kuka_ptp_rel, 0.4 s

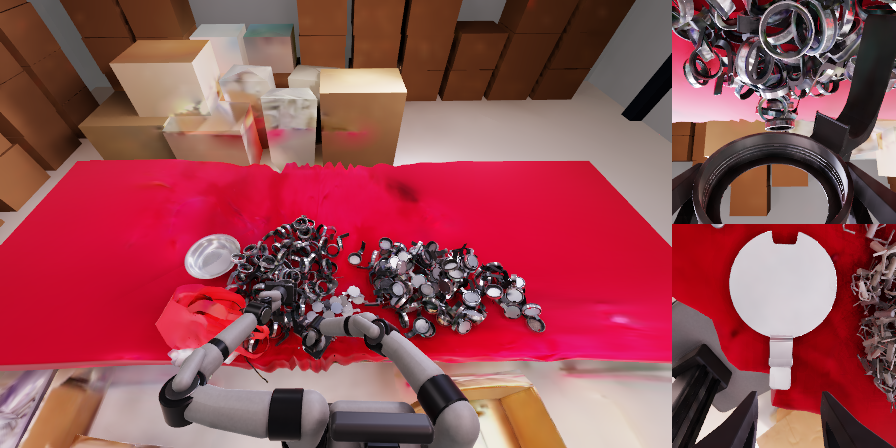R joints -64 -31 -118 -46 120 45 19, 296 166 42, 0 0 -100, 85 -52 0, 33. L joints -69 82 -80 -115 -86 -12 -21, 464 302 277, 74 -1 -67, 2 100 0, 72. Camera -41 77 1265, 64 3 -77, 4 -100 0

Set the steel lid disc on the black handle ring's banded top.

R: PTP_REL {A1 3.53, A2 0.17, A3 1.59, A4 1.66, A5 -3.51, A6 0.98, A7 0.77}
R: GRIP(34.3)
L: GRIP(30.8)
